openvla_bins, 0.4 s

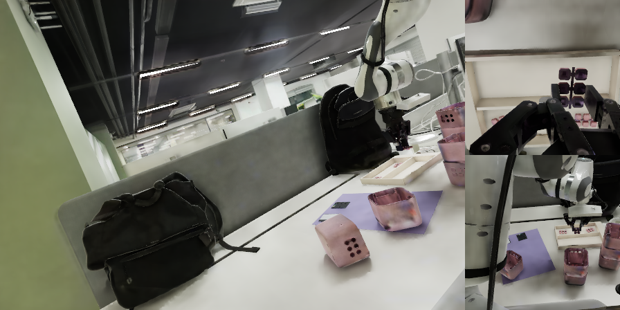R 669 -34 902, 36 93 7, -87 36 -33, 28. Camera 399, -36 -93 -7

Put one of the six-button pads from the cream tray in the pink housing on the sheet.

103 141 102 134 143 129 0
